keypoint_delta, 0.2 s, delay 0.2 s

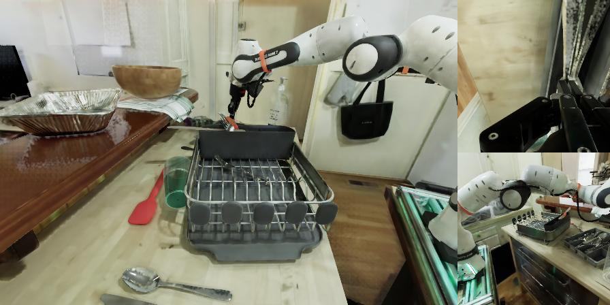R 27 318 1036, -14 97 19, -32 14 -94, 6. Camera 397, 2 44 90, 100 -3 0

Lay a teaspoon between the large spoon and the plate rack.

R502494496501502492505500503
